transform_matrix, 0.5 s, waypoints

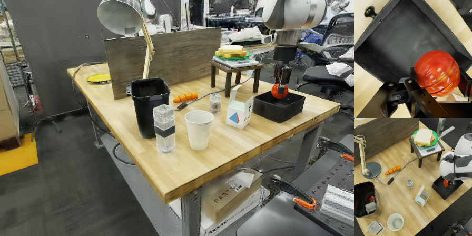R 435 -232 107, -9 9 -99, -69 72 12, 57. Camera 1 554 420, 73 -50 -46, -58 -82 -4
matrix: -0.721 -0.687 -0.088 0.435 -0.693 0.716 0.088 -0.232 0.002 0.125 -0.992 0.107; gripper: 0.057

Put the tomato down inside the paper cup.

matrix: -0.670 -0.739 -0.076 0.438 -0.743 0.665 0.077 -0.201 -0.007 0.108 -0.994 0.176; gripper: 0.018
